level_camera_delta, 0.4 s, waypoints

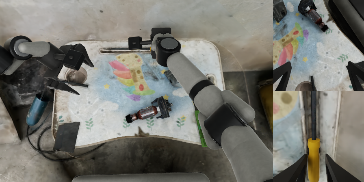R 95 873 499, -1 94 34, -3 -34 94, 29. L -142 720 310, 64 73 -24, -40 4 -92, 89. Camera 894, 2 94 35, 100 -2 0

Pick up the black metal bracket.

R515441468494450485502 L500500500500500500499
